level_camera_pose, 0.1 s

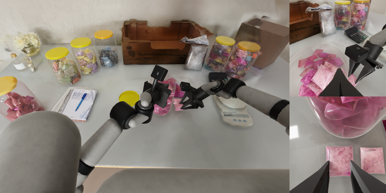R 188 548 462, -64 77 -2, 0 3 100, 30. L 90 386 426, 62 23 75, 77 0 -63, 0. Base. Camera 586, 0 72 69, 100 0 0
R547637365436577498500503600030 L522596356562523575577500437000 B500500500

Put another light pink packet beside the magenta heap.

R547638366436577498500503600027 L522599356561527574577499436000
